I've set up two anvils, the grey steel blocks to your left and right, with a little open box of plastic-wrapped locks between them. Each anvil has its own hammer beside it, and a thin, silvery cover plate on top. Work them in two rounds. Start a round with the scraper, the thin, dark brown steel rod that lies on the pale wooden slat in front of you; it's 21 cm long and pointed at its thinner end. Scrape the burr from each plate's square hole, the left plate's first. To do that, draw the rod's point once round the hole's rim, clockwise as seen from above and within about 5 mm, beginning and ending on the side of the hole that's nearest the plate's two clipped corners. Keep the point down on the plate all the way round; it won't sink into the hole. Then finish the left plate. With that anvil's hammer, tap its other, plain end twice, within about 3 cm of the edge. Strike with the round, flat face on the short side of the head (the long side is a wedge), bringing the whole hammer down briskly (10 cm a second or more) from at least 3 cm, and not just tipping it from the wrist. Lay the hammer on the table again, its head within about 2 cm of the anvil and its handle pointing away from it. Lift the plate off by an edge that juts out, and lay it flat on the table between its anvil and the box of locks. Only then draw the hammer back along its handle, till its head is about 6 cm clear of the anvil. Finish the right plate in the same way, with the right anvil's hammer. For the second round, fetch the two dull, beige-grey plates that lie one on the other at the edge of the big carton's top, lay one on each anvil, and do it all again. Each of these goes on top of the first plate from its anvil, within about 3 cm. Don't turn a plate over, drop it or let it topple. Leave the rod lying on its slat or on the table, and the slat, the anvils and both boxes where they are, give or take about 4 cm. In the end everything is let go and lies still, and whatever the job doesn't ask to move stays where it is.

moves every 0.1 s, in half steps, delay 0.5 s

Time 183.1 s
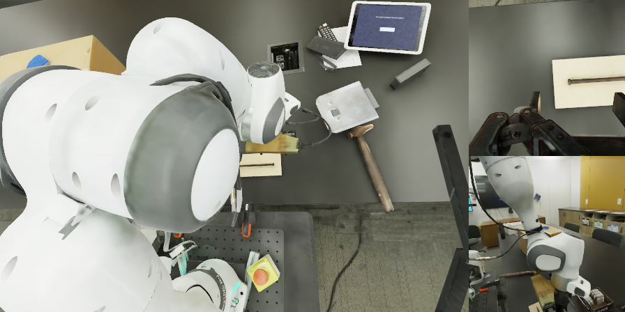C570 R495705314500597476400501508077e465546270

R597506517503486505500
R599506517503486505500
R599508517503486505500
R601508518503486505500
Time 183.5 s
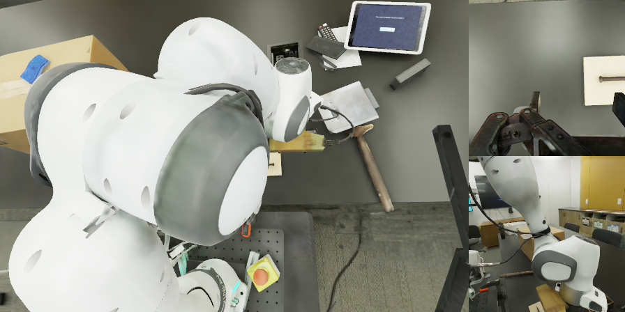C570 R510705314499597477400500505077e471548270

R601510518503484503500
R601512518503484503500
R601516518503484503500
R601518518503484505500
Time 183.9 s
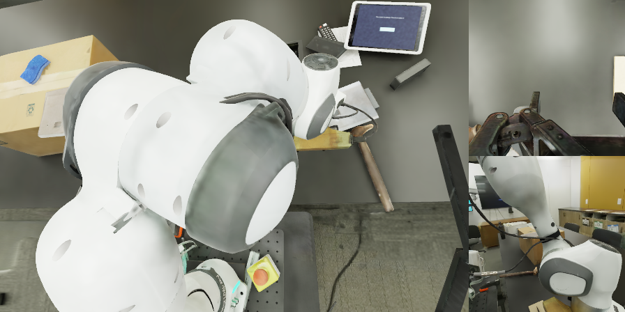C570 R526704315499597477400499501077e478551270

R601522518503484505500
R602526520505484505500
R600534519504482507500
R598540521504482507500
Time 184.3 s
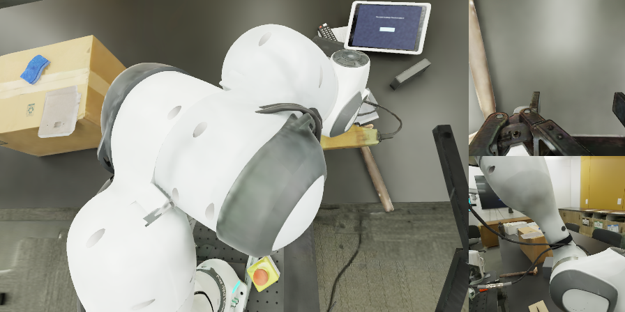C570 R539704315500598478400499497077e483555270

R591552523506482510500
R585564524506482510500
R573578523507482512500
R564590523507482512500
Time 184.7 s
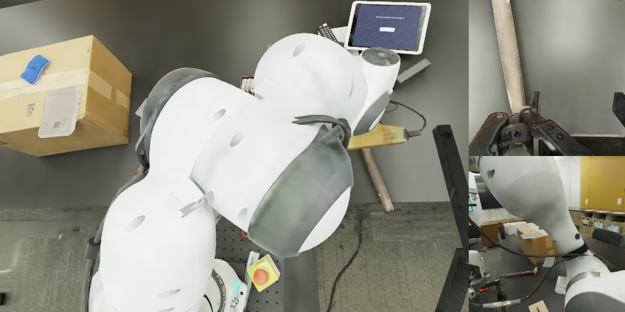C570 R554706314500598478400499492077e489561270

R546594520507486512500
R532592519508488510500
R520574520508490508500
R511562521509492506500
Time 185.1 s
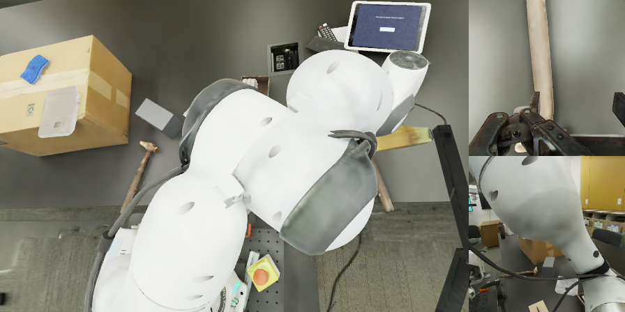C570 R566712314499598478401496486077e497570271

R507550522509494504500
R505542522509494504500
R505532522510494502500
R507528522510496502500
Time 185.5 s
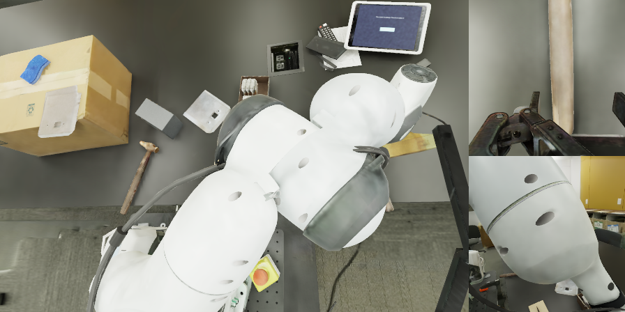C570 R571724312497597477402493482077e503581271

R507526522510496502500
R507528522512496503500
R507526520512496503500
R505528520512496503500
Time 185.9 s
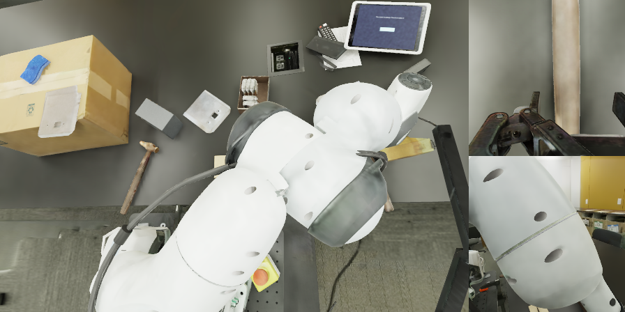C570 R571730312496597477402492481077e504587272

R505528520512496503500
R507526522512496501500
R506520524512496501500
R506516526512496501500
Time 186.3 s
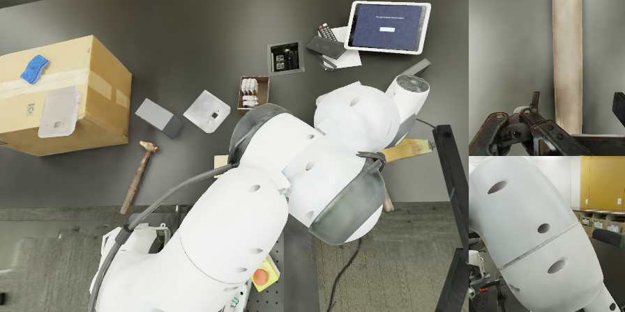C570 R571732311496597476402491481077e504589272

R508512527512496501500
R508512527512496501500
R506512524512496501500
R503510519510496502500
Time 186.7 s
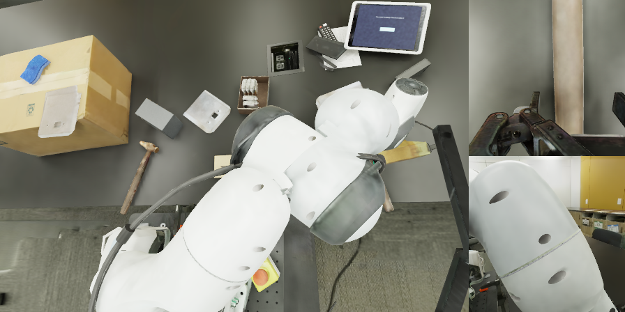C570 R571734311496597476402491481077e505590272

R503508513508498502500
R502504507
hold
hold
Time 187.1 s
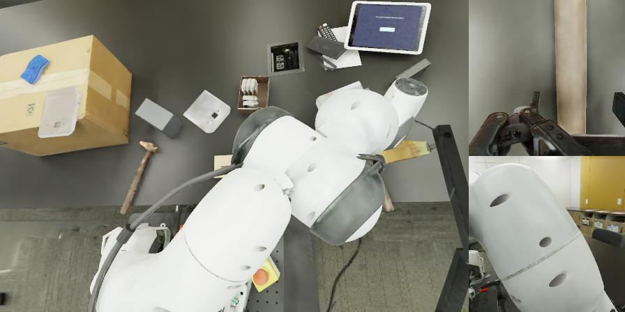C570 R572735312496597478402492480077e505591272

hold
hold
hold
hold
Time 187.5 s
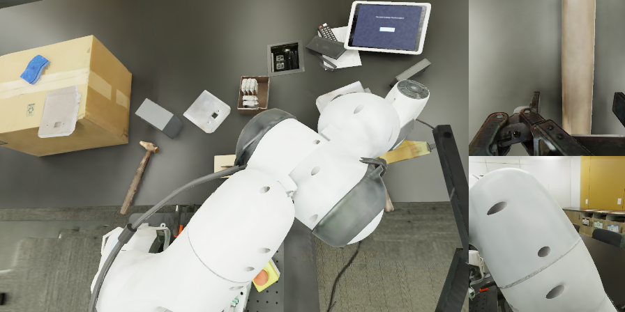C570 R572736314495598481403491479077e506592272

hold
R498498500498500500460
R498498500498500500460
R499498498498500500460
R499498498498500500460
R499498498498500500460
R499498498498500500460
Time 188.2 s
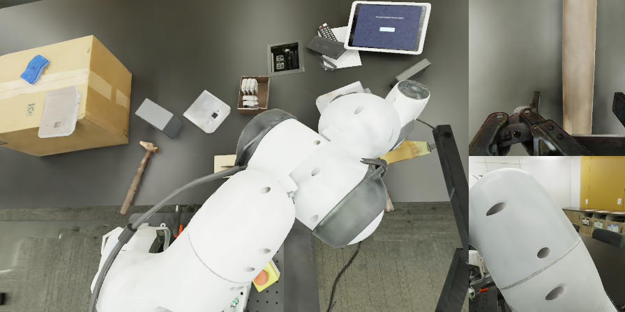C570 R572736314495598482403491479069e506592272

R499498498498500500463
R499498498498500500470
R499498498498500500470
R499498498498500500470
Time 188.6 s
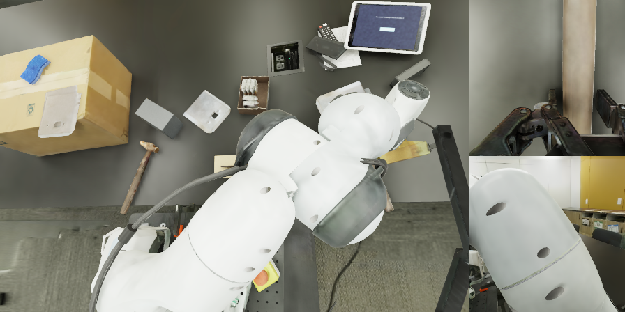C570 R572736314495598482403491479037e506592272

hold
hold
hold
hold
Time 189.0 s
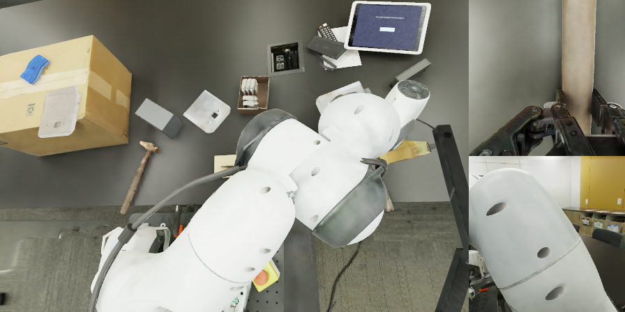C570 R572736314495598482403491479030e506591271

R503476480
R508454461
R511432443496496499490
R512410429496492501490
R505398431490478499490
R496396435484466500490
R482396442474458497490
R472398447468454496490
R465394450463454491490
R465386452462456486490
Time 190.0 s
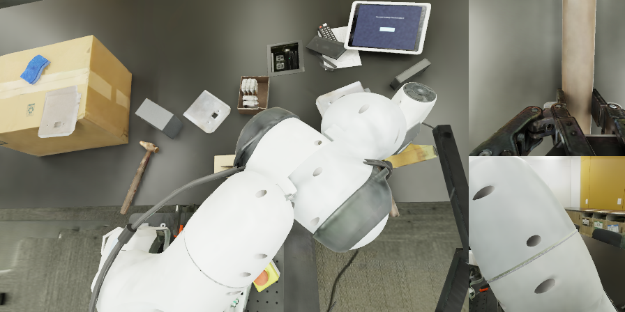C570 R575729306497598479404491474030e505585270

R464378454463458482490
R464370454464462478490
R466366456468466471490
R465364458471470468490
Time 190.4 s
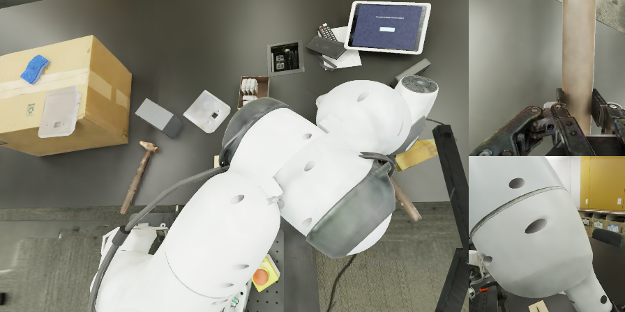C570 R574719302506594467412490454030e500576271

R461366467480472464490
R459368475487472462490
R456376485496470458490
R454384494505468458490
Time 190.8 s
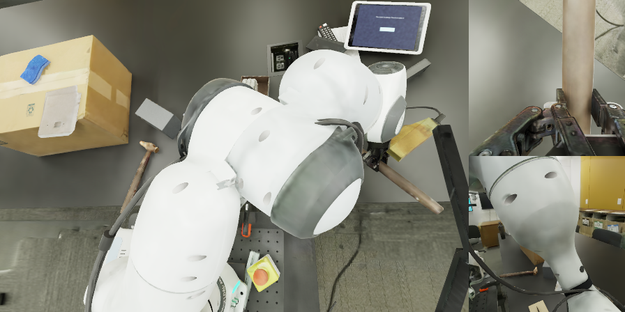C570 R571707299522587456422489439030e490567274

R449400506514468460490
R447412513523468465490
R453428523531470469490
R458440528536470472490
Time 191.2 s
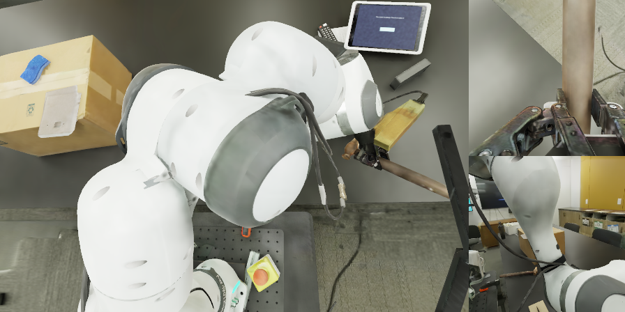C570 R567690298549574455434498425030e475555275

R473454534543472476490
R486464540547474479490
R513476545550480482490
R535482550552484482490
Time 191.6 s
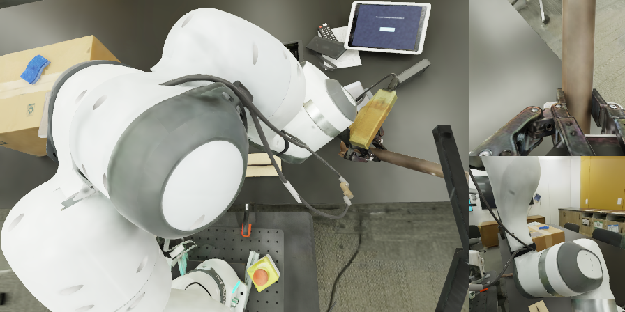C570 R562681302568567469448514416030e465548272

R559492552554490483490
R580504558553494485490
R592518559551498486490
R598526560551502486490
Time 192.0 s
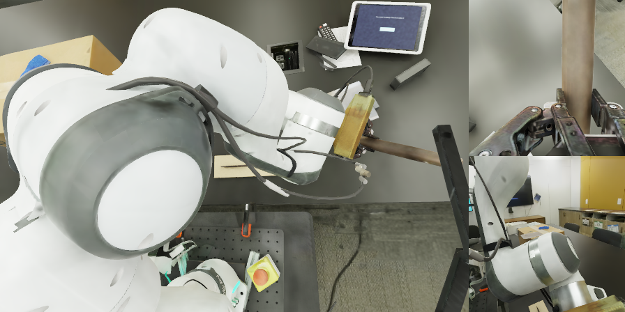C570 R559677310579561497466540415030e461545270

R595530564555504485490
R587528564556506483490
R565518554545504487490
R555514551544504489490
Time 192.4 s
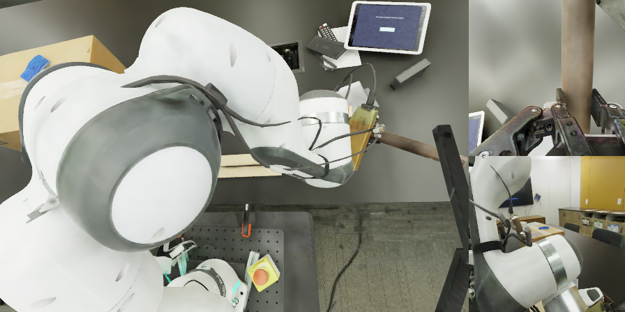C570 R566678315582556513471559425030e464548272

R547508549544502489490
R542500546540502490490
R539498541542502490490
R534494538540502490490
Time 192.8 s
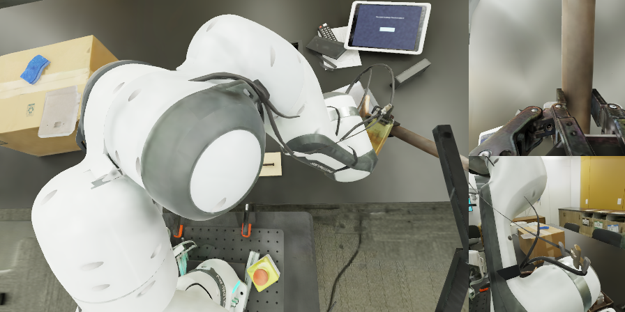C570 R577684321586547521473576441030e471556277

R530492537540502490490
R525490531532502490490
R521488530532500490490
R521488530534500490490
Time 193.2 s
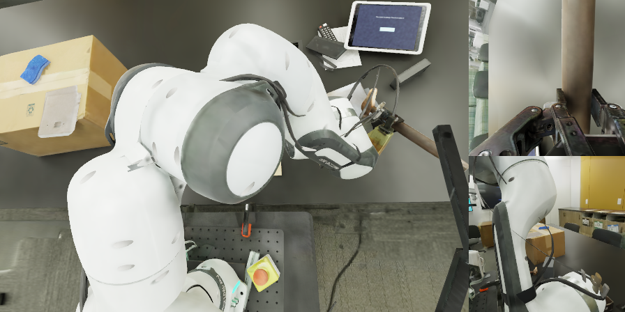C570 R581688326588540526474586456030e474562280

R519486530535502490490
R520486528534502490490
R519484523525500492490
R518482517518498492490
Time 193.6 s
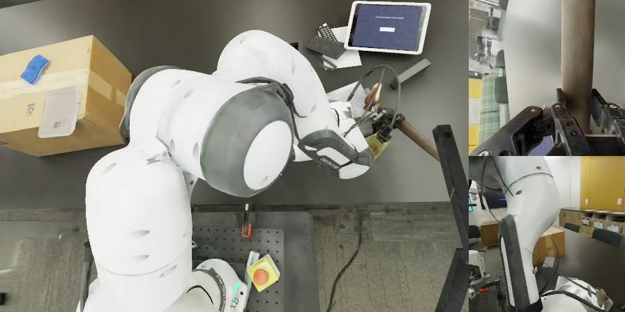C570 R583690329590533530475593472030e476566282

R517478513514498495490
R515476512510498494490
R515476512510498494490
R514476512508498494490
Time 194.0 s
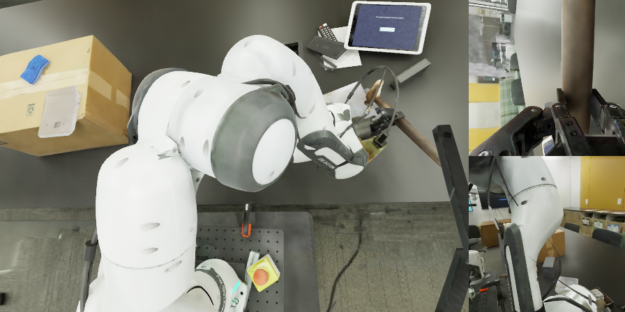C570 R583691331591528532477596483030e477569283

R512480509507498496490
R507486506
R501492502
R498494501
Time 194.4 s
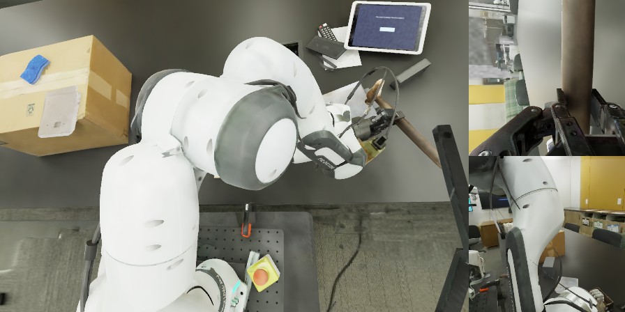C570 R584690331591527532477596485030e478570284

R496496501
R496496499
R499496498
R499496498
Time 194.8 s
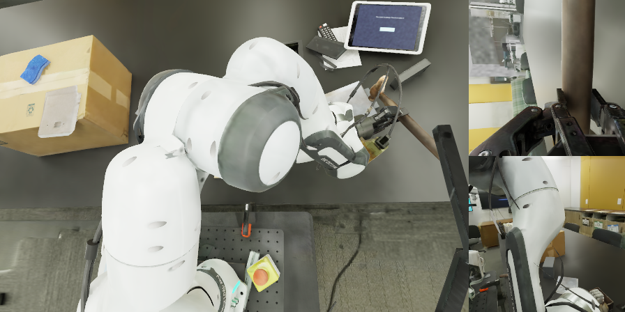C570 R586689333591524533479597488030e478570283

R499496498
R499496498
R499498496
R497500495
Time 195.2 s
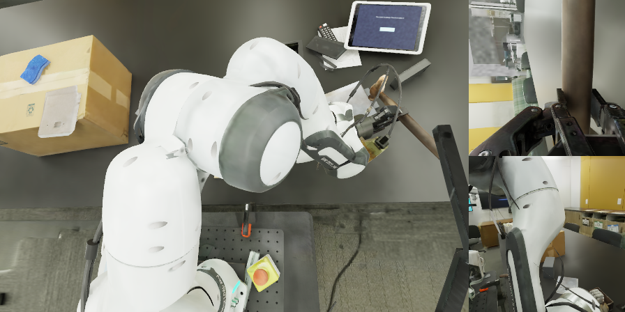C570 R586688333591524534479597488030e478570283

R497500495
R497500495
hold
hold
hold
